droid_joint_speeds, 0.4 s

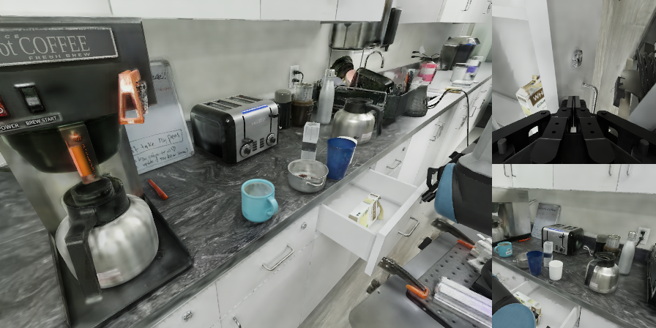R joints -257 -86 145 -123 -68 -7, 271 -171 -49, 29 47 -83, -91 -15 -39, 1. Camera 47 639 425, 75 -44 -49, -52 -85 -2

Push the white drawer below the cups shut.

[0.07, 0.10, -0.01, -0.11, 0.16, 0.01, 1.00]
